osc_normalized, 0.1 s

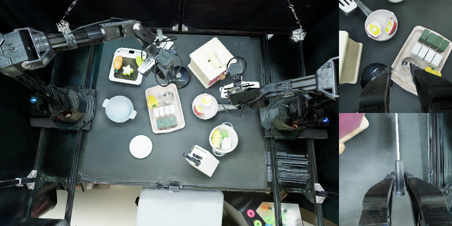R 127 -283 59, 53 -37 -76, 2 -90 44, 11. L 101 40 192, -39 -50 -77, -75 66 -5, 25. Camera -202 23 888, 23 1 -97, 4 -100 0

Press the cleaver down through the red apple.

[0.000, -0.003, -0.017, 0.001, 0.000, -0.006, 1.00, 0.000, 0.000, 0.000, 0.000, 0.000, 0.000, 0.21]
